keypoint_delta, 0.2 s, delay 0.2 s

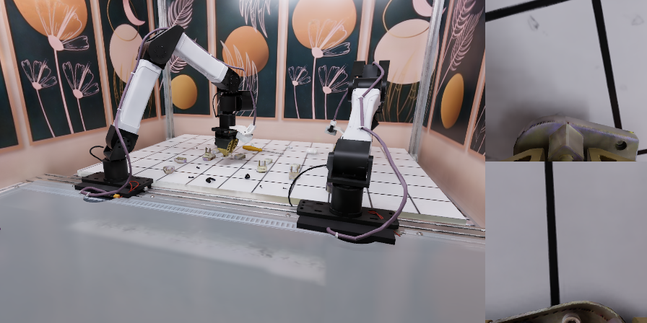R 342 281 1032, -58 78 23, 37 0 93, 54. L -54 247 980, -2 100 -1, -53 -2 -85, 13. Camera 295, 0 28 96, 100 0 0

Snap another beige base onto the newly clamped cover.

R500500500515500537485500463 L474368482529501529515496507
